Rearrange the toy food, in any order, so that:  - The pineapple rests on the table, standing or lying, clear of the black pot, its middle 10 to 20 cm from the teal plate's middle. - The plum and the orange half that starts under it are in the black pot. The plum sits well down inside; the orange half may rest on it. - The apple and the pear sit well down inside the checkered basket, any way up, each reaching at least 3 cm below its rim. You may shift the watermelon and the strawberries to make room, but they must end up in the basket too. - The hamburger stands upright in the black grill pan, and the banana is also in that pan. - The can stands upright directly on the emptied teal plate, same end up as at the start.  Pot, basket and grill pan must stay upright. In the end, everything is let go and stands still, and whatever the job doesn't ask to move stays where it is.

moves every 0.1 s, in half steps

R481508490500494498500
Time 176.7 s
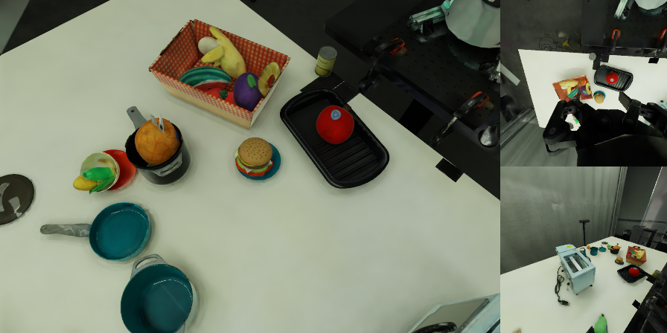C563 R537571379485599506570515431088e650473424

R460514479502486498500
R436524466502478496500
R415528457503474494500
R401532456503472492500
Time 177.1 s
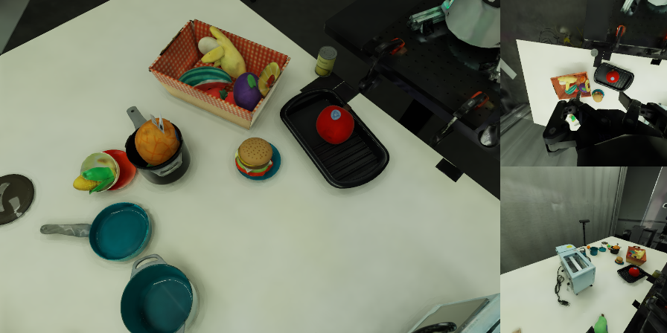C563 R531573375485599505577515437088e642470421

R395536453503470492500
R391536450503470492500
R391536450503470492500
R391536450503470492500
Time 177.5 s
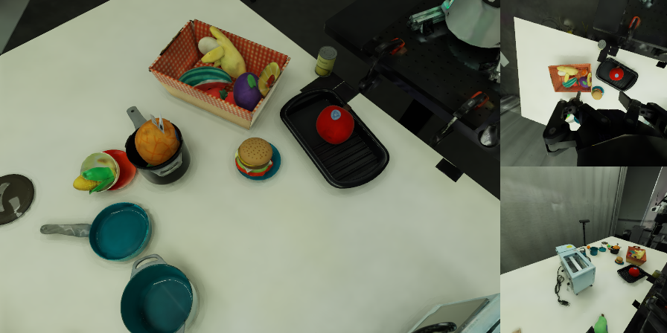C563 R519578368487599504585513449088e626466412

R391536450503470494500
R391534450503470494500
R391534450503470494500
R391534450502468496500
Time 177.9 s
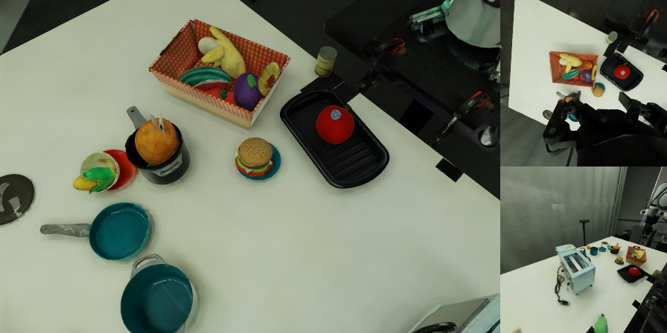C563 R507583362490599504592511463088e612466402

R389534450502468496500
R389536450502468496500
R389536450500470496500
R389534450500470496500
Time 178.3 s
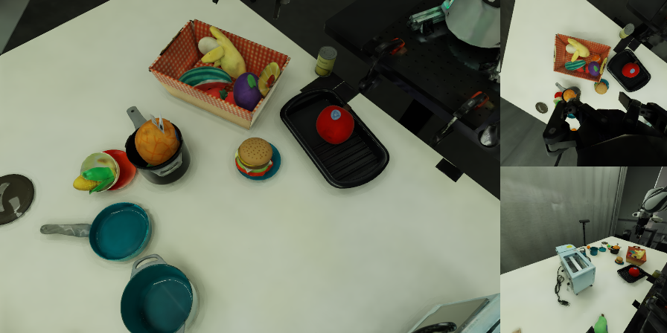C563 R494587355491600503597509477088e599470391

R389534450500470496500
R391534450502470496500
R395534453503468494500
R397534451501470492500
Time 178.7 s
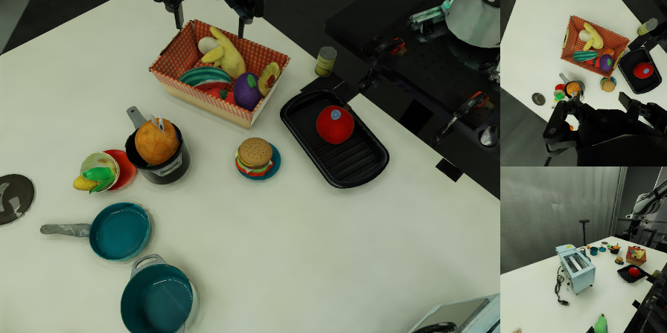C563 R481592349491600503599509491088e588476382

R397534451501470492500
R397534451499472492500
R397536451499474492500
R399540449499474494500
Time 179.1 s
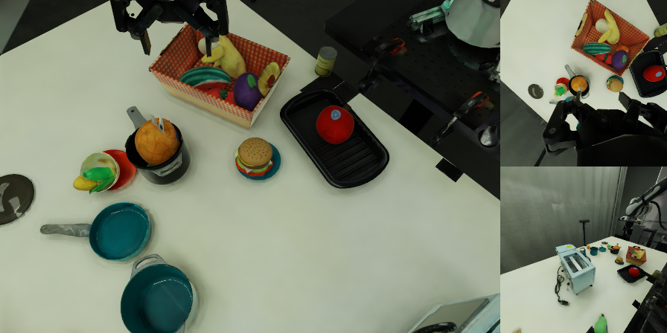C563 R469597343493600503600507505088e577486376

R399544449499474494500
R405546452499472494500
R411548455497470492500
R420548460497472492500
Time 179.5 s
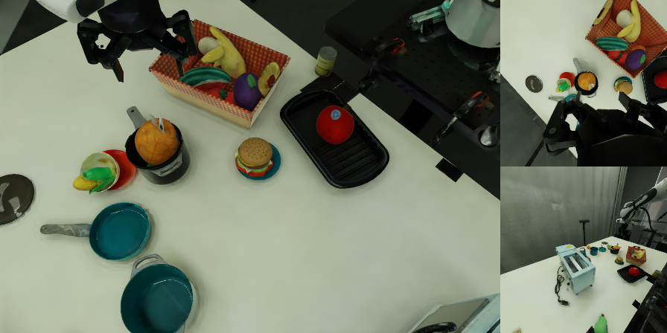C563 R458604337495600503598504518088e567497372

R430546465495474493500
R447532473495480495500
R458530479495480495500
R470526482495480495500
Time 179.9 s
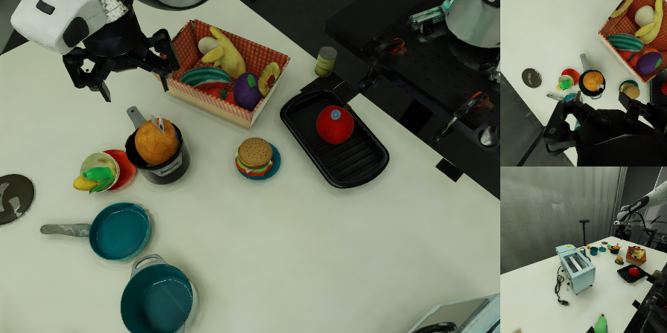C563 R452610335496600503596503528088e560506371

R474524483495482495500
R478522485495484495500
R481520488495486495500
R483516490497486496500
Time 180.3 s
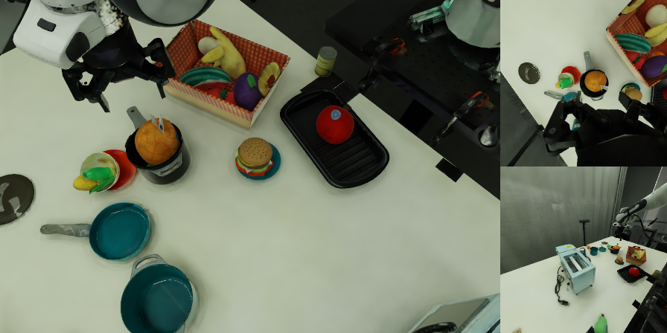C563 R450614333497600502594502535088e558510370

R483514490497486496500
R483514490497488496500
R483512492497488496500
R485508494496492498500
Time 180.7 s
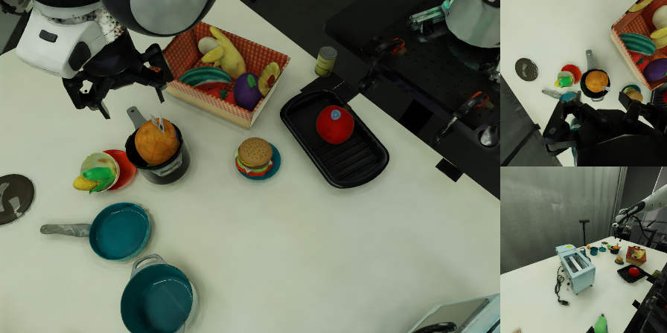C563 R449617333498600502592501539088e556513370

R487504494496494498500
R491498495496496498500
R491496495496496498500
R493494495
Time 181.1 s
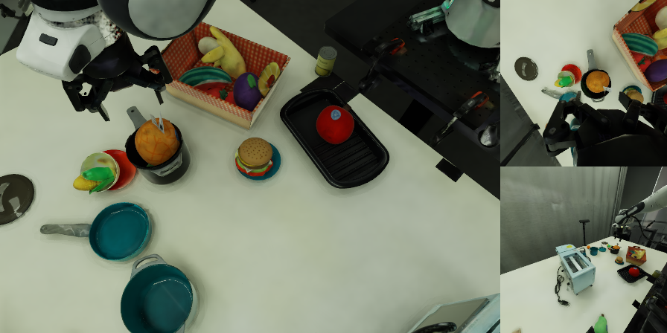C563 R448617332498600502591501540088e556514370

R492496497
R492496499
R494500499
hold
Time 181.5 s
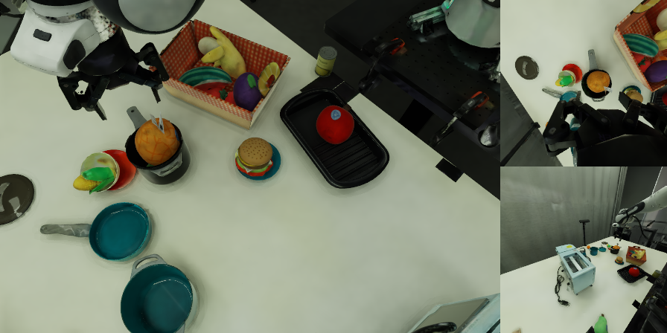C563 R447617333499600500591501542088e555515371

R500502496
R502500496
R502500496
hold
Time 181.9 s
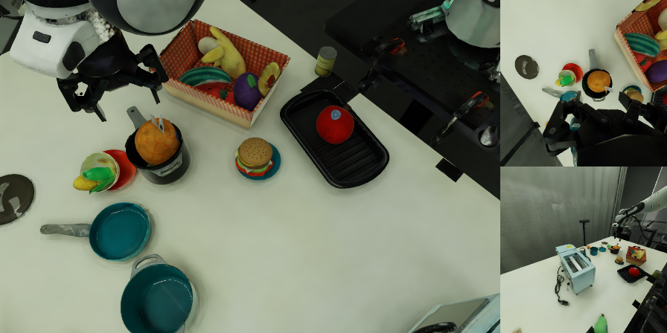C563 R447617332499600500591501542088e555516371

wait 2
R504506500
R504516502502498496500
R509544505505496491500
R511570507508494485500
R509584507508492485500
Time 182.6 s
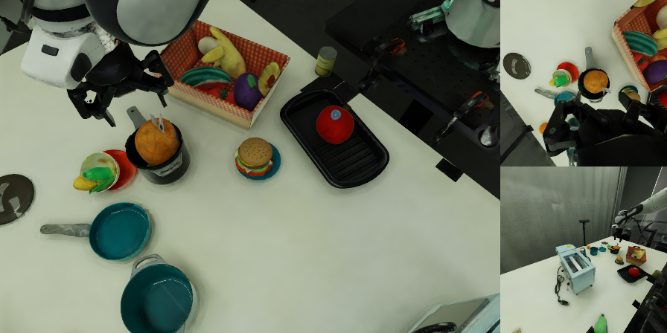C563 R450622333505600502590494543088e553520370

R503588506508492485500
R497580506505494491500
R491566505
R489552505
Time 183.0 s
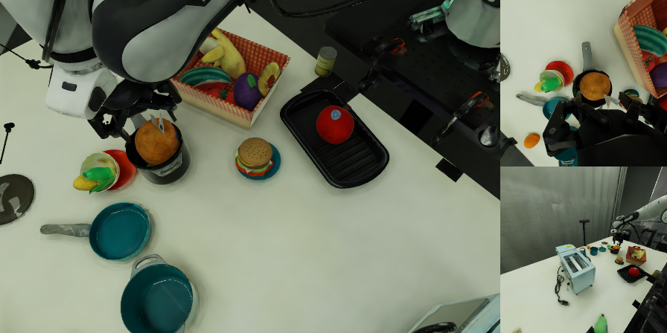C563 R452635333511599505588488545088e550531370

R491540505
R491530505
R489524505
R490522503
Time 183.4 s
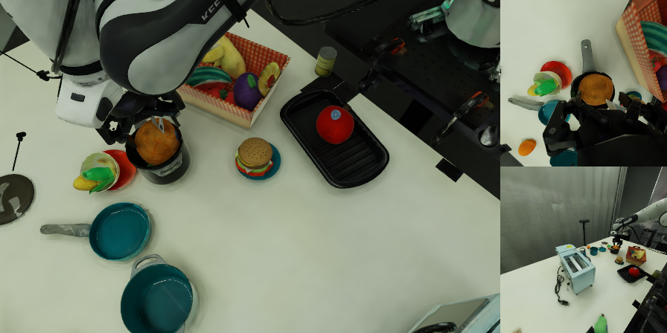C563 R453639334513599505588486545088e550534370

R488520503
R488522503501498506500
R486520502501498506500
R486516502499498508500
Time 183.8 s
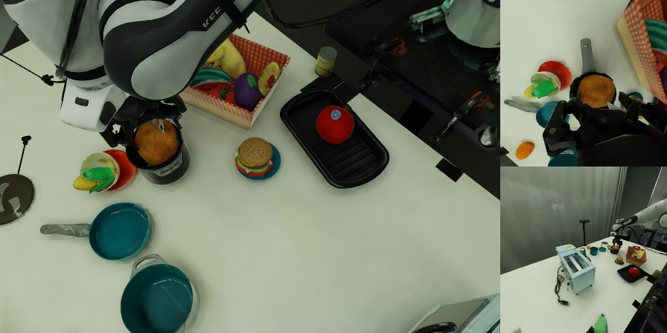C563 R453642334513599505588486545088e550536370

R486512502499498506500
R488508503501500506500
R488506503501500506500
R488506503501500506500
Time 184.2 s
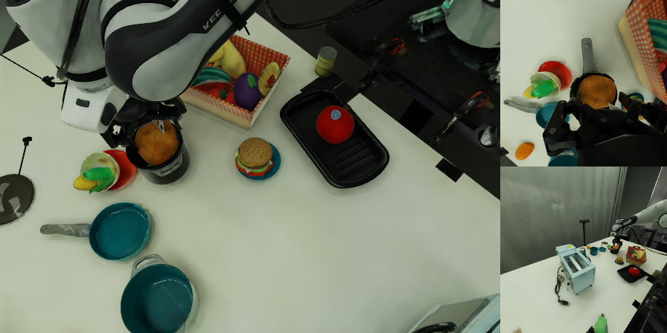C563 R453642334513599505588486546088e549536370

R488506503501500506500
R490504503501500504460
R494502503501500504460
R496500501500500502460
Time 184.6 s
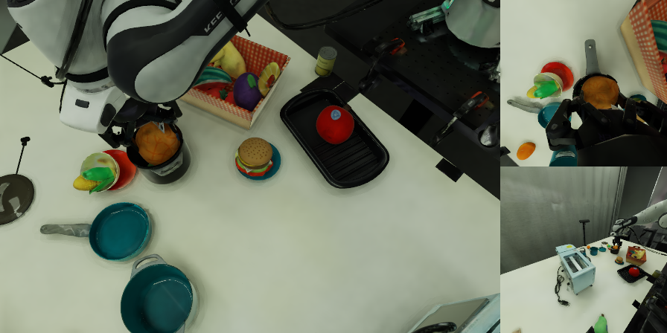C563 R451643334510599505588488546074e549536370

R500500502500500500460
R502500502500502500460
R502500502500502500460
R502500502502502500460
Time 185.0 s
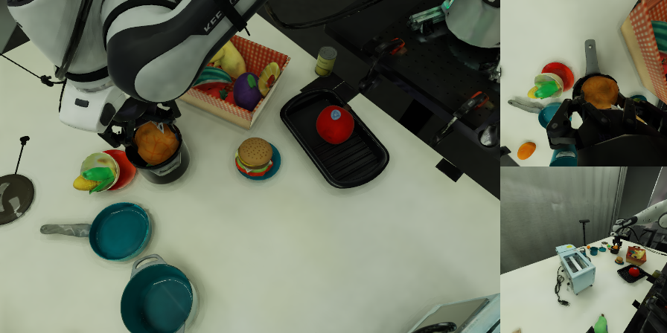C563 R451643334510599505588489546072e549536370

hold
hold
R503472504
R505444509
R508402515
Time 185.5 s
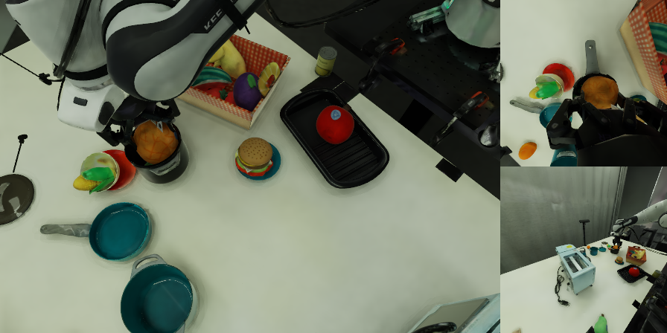C563 R450641334509599506588489546072e550535370

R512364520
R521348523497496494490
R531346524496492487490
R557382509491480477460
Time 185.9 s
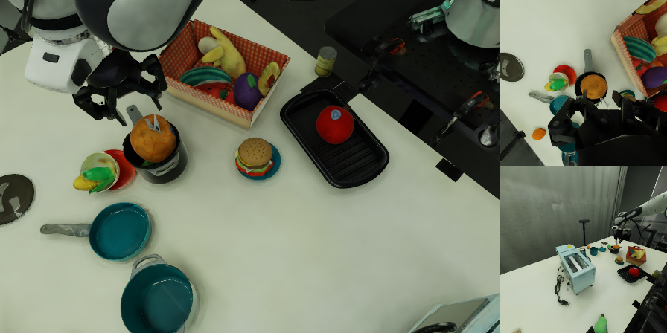C563 R449622336509600504588490547061e551524372

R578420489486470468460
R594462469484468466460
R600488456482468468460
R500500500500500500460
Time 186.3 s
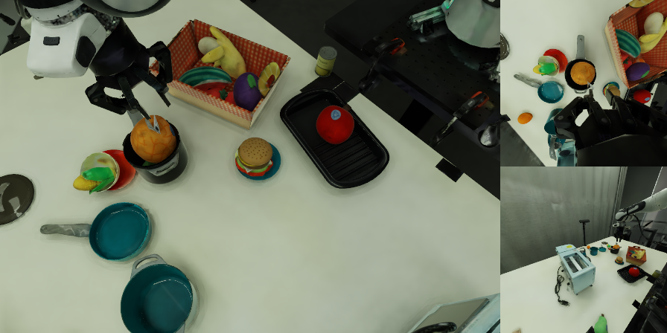C563 R459616332520598501580483557032e552520374

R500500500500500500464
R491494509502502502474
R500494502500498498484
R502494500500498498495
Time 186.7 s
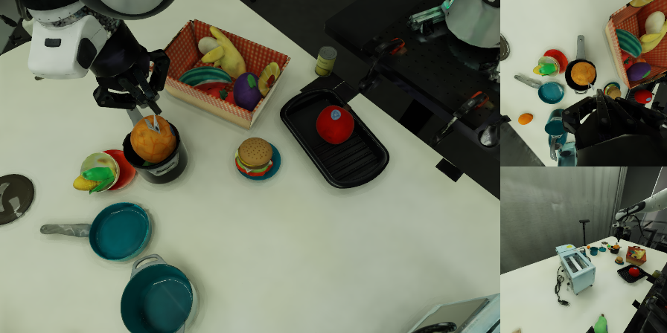C563 R458617333519598501581483556000e552520374

R502494500
R502494500
R496498500502504500540
R492502499502508502540
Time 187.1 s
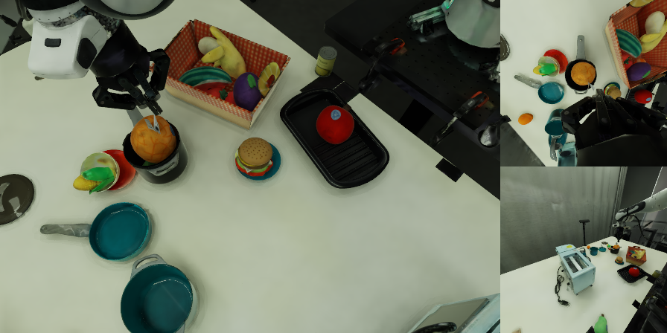C563 R458617333519598501581483556008e552520374

R484510498505516505540
R476518497507524507540
R470526494507528509540
R467530492507530511540
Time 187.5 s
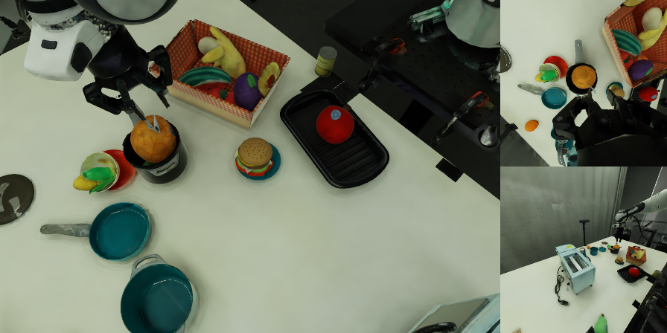C563 R456619334517598502587483547047e552522373

R465532492506530513540
R463530489506530513536
R465530490506532513527
R467530490506534513517
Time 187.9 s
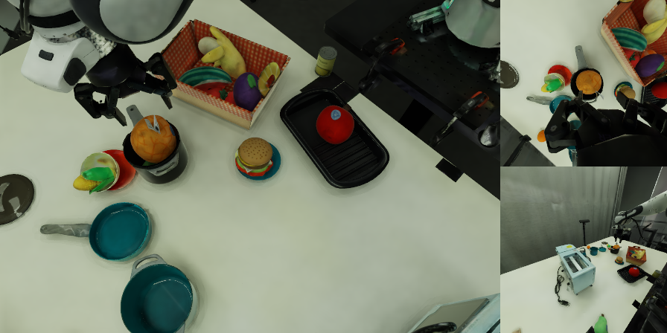C563 R452623334513599504594487533085e551525372

R473544491505524511507
R479558491503516508500
R485566492501508504500
R489564493500506504500
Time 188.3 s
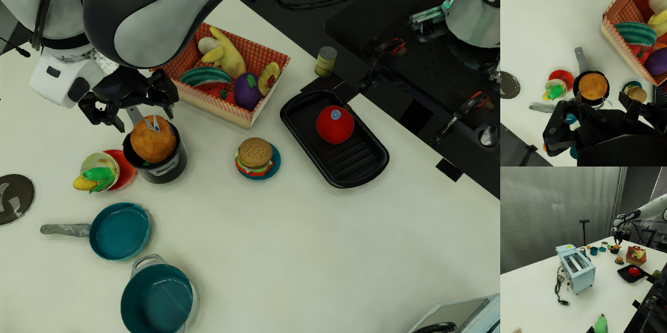C563 R451631334511599505596488526088e550529371

R491556493
R491544493
R491532493
R493524493
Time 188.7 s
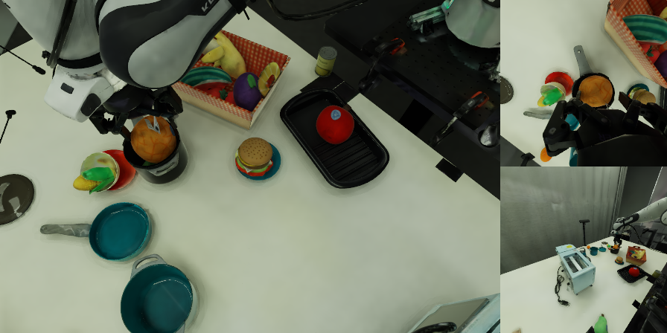C563 R451638334510599505596489525088e550533371

R493520491
R493520491
R493520491
R493520491
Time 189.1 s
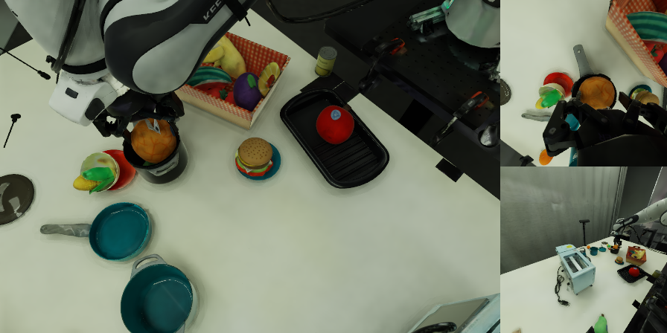C563 R451640334510599505596489525088e549534371

R493514491
R493510491
R493506491
R493506491
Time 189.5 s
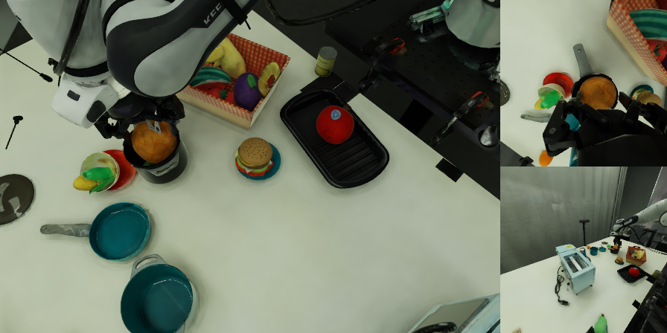C563 R451642334510599505596489525088e549535371

R493504493
R495502495
R496500498500500502460
R498498498500500500460
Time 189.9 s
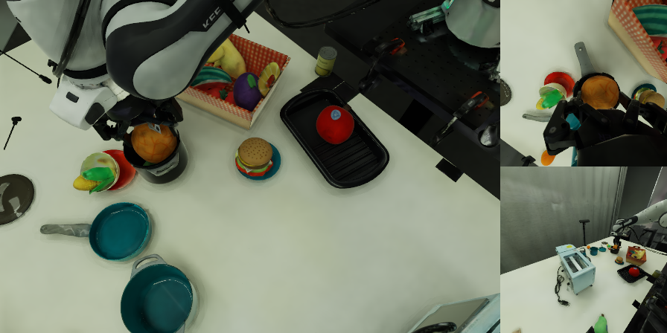C563 R450642333509600504597490524081e549536370

R500496500500500500460
R500498502500500500460
R502500502502500498460
R502500502502500498460
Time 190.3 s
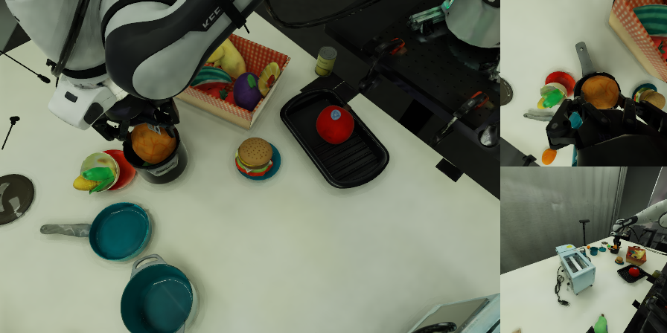C563 R450642333509600504597491524073e549536370

R502500502502500498460
R504498502
R506498503
R506498503
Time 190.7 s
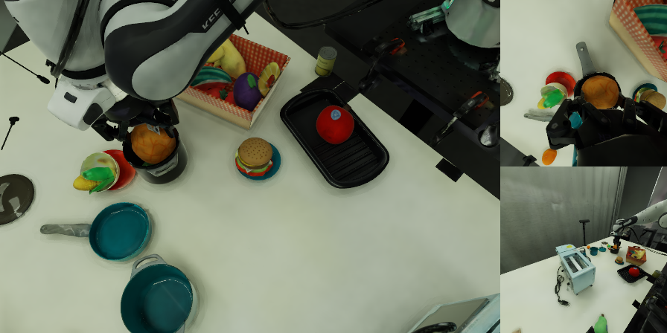C563 R450642333509600504597490524073e549536370

R506498503
R504498502
hold
hold
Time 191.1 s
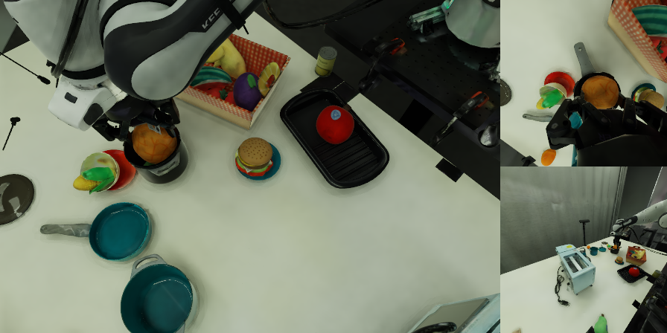C563 R450642333510599504597490524073e549536370

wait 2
R500484504
R501470504
R503444508
R505420511
R508394513
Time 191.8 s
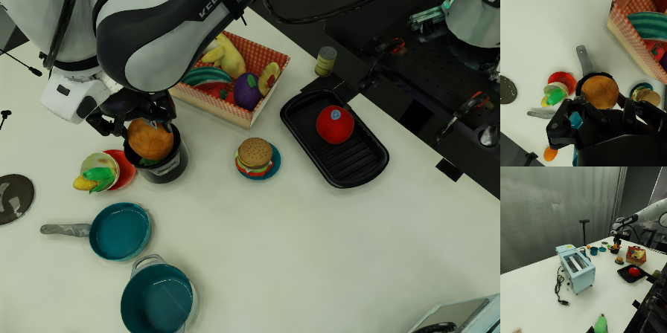C563 R449636333509600505597490524073e550534370

R514380516
R528376520497494494490
R538378523493490489490
R558406507487478478490
